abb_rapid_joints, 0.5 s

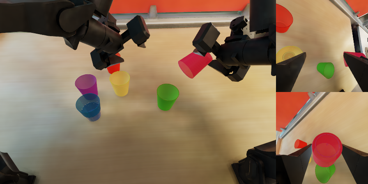R joints 12 56 44 -26 -7 43, 301 -222 188, 73 28 -62, -19 -79 -59, 57. L joints -41 92 74 -26 6 -51, 329 -3 190, 47 -55 -69, -4 -79 61, 86. Camera -55 -1 465, 63 -3 -77, -5 -100 0
T_ROB_R: MoveAbsJ [12.5,56.4,43.7,-25.8,-6.6,43.2], vmax, fine, tool0;
T_ROB_R: g_MoveTo 57.2;
T_ROB_L: MoveAbsJ [-41.0,92.1,74.0,-25.6,6.1,-50.9], vmax, fine, tool0;
T_ROB_L: g_MoveTo 85.8;

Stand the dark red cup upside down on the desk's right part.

T_ROB_R: MoveAbsJ [11.7,58.4,43.8,-27.0,-0.1,28.3], vmax, fine, tool0;
T_ROB_R: g_MoveTo 51.0;
T_ROB_L: MoveAbsJ [-41.0,95.4,78.2,-31.8,-3.1,-38.4], vmax, fine, tool0;
T_ROB_L: g_MoveTo 86.0;
